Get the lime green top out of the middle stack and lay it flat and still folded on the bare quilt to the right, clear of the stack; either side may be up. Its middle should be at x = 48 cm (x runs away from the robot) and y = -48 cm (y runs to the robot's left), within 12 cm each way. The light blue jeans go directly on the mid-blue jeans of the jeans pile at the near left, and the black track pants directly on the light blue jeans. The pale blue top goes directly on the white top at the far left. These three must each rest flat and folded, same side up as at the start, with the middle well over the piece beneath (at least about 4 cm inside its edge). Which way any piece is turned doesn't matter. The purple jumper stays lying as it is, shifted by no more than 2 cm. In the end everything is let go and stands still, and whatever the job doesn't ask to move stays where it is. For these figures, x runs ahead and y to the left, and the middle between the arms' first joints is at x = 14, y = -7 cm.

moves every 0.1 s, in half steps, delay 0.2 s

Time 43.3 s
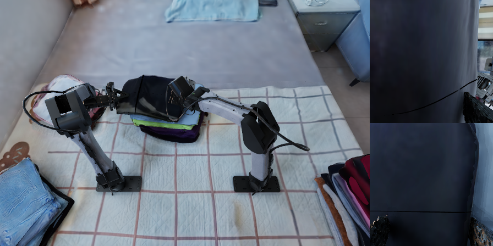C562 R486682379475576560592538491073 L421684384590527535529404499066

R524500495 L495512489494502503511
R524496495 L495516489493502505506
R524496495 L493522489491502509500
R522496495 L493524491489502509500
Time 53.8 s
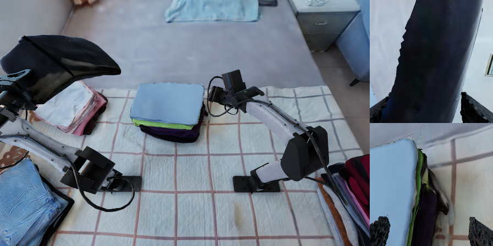C562 R530672375474577559592538491073 L372607348506518598503402518056

L435486448501448508490
L434488444501446506490
L441488451501452506490
R491508505499502492492 L438486443501448508490
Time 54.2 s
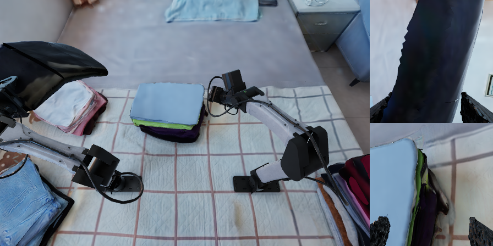C562 R530672375474577559592538491073 L365607340488518598500402518056

R477516509498502486492 L438488437501446508490
R477518511498502484500 L442488443501450508490
R478518519498504482495 L441486435501448510490
R481510525501508480495 L439486429501446510490
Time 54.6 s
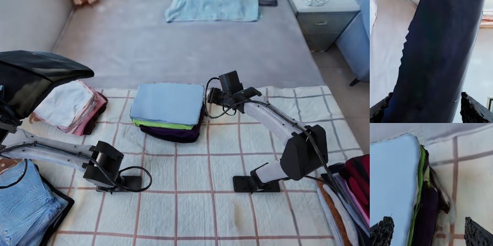C562 R527674374475578557593535493066 L359607331470519593496402519056

R483504522502508482500 L446486436501450510490
R482510518499508480494 L445486430501446512490
R484514516499510478494 L446484424501446512490
R488512516499510480500 L451482428502450514490
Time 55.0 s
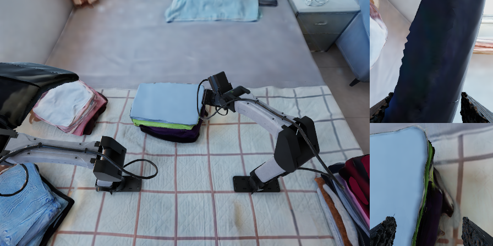C562 R522677376481580558596527495060 L353608321453521586491402519056

R485516512499508478494 L448476420500446516490
R487516512501510476495 L449476416498444516490
R489514511501510478500 L454474423498450518490
R495520511498510482500 L457474415496446519490
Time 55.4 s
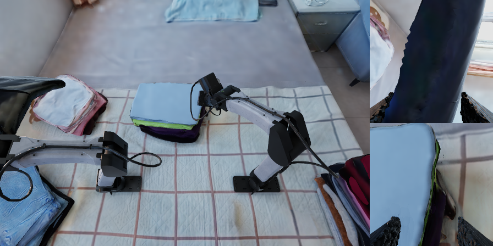C562 R518680377488581558598518495052 L349610311439522576485403517056

R507524509496510486500 L458476408496444519490
R511520511495510489500 L463472414497448521490
R509514509495508493500 L464470408495446521490
R507506507497508494500 L465470402495444523490
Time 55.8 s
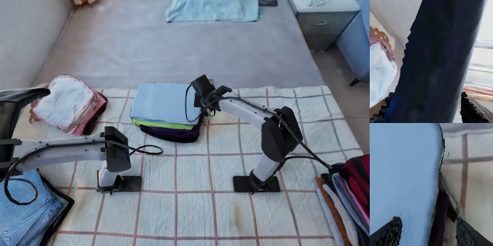C562 R516683377494581558599511495051 L345612298425524561480403514056

R507502507497508494500 L468466409493448523490
R507500507497508494500 L474468403493446525490
R507502507497508494500 L479466398491446525490
R507504507497508494500 L482464402489448526490
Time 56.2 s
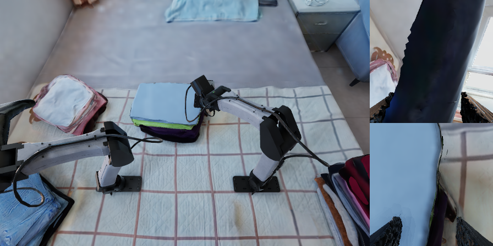C562 R516684377495582557599510495051 L343614288416526548476403510056

R508506503498506496500 L485464399487446526490
R508504501 L488464401485448528490
R504500500 L492466402485448528490
L490456423485458528490
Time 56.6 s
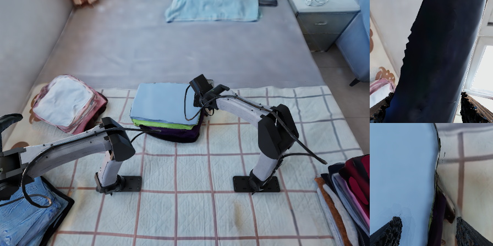C562 R516684378497582557599508492051 L343617276409527532473404506056

L489450431483462528490
L490448437483464528490
L490450435483464528490
L490450437483464526490
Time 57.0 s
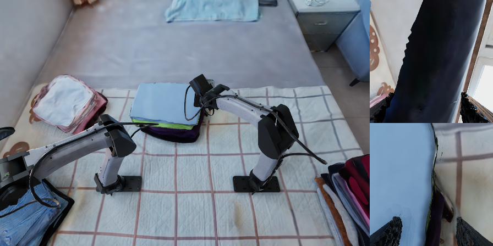C562 R516684378498583556599508491051 L344620267406528520472404503056

L491446441481468529490
L491444445481468529490
L491446447481470527490
L492444449481470527490
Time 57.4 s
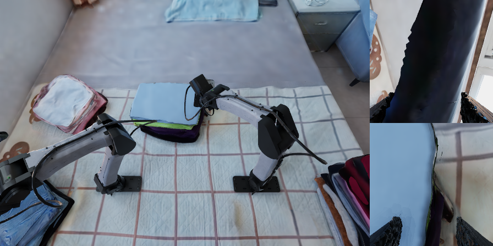C562 R516684378498583556599508491051 L344622263405529514471404501056

L492442449481470529490
L490442453481472529490
L491442457481474527490
L491438461481476527490
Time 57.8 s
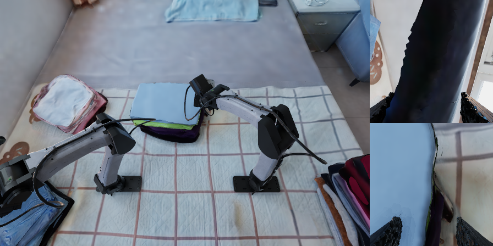C562 R516684378498583556599508491051 L345622260405529510471404500056

L489438463481476529490
L490438465481476529490
L490438465481478529490
L490436467479480527490
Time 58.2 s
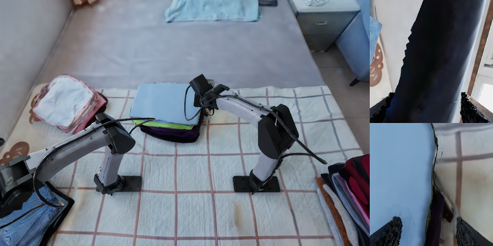C562 R516684378498583556599508491051 L345623259405529508471404499056

L488438469479482525490
L489444473479486523490
L489450477480490521490
L490454483482494520490
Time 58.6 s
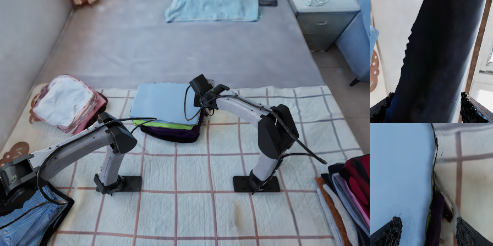C562 R516684378498583556599508491051 L345621257404527502473404498056

L491460489484496518490
L493464493486500514490
L496470497487500512490
L498474498489502509490
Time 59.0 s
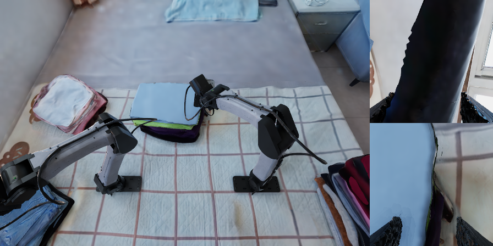C562 R516684378498583556599508491051 L344619255403523497477403500056

L498480498493500507490
L500488500495500505490
L500494502
hold
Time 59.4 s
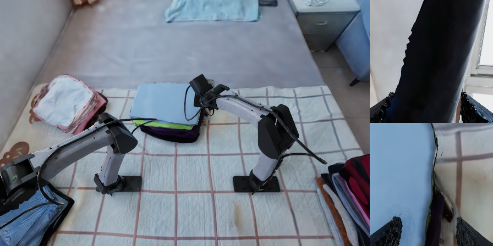C562 R516684378498583556599508491051 L343616254402518497481402504056

hold
hold
hold
hold
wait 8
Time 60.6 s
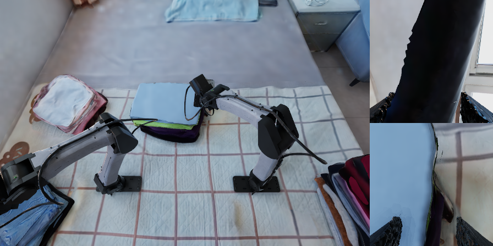C562 R516684378498583556599508491051 L343615254402517496482402505056

L511530495501500496490
L521558489
L529584488499502494490
L519562494
L518556498498508498490
L518554500496510500490
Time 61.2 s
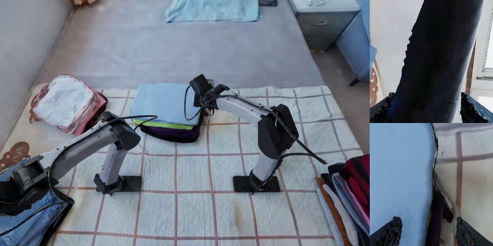C562 R516684378498582556599508491051 L347624252402521493479402504056

L526572499496510500490
L517550506498512500490
L513550510498514500490
L515554510496514500490
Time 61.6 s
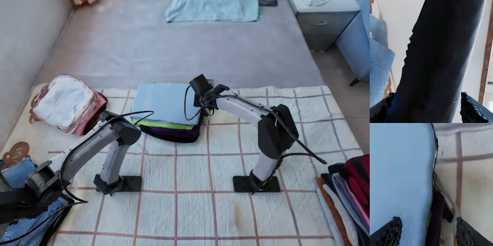C562 R516684378498582556599508491051 L351637249403524491475403504056

L523576505498512498490
L515560508502512498490
L511562511502514498490
L510566513500516500490
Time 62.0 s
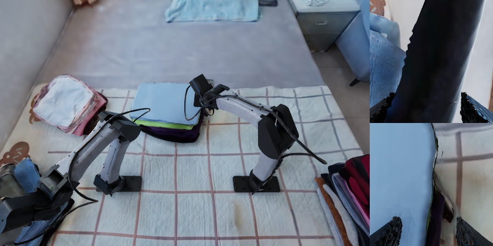C562 R516684378498582556599508491051 L354645248404525490474404507056

L514586512500516498490
L510568515504514498490
L508566519504514498490
L505570522504516498490
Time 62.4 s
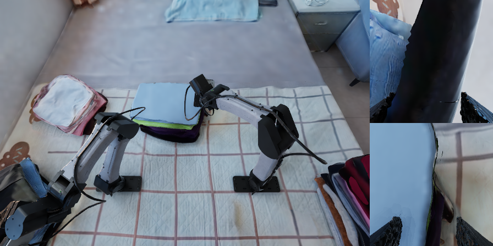C562 R516684378498582556599508491051 L357657247404527489472405509056

L507590521505514495490
L507602521509514493490
L505578522509514495490
L502548520512514499490
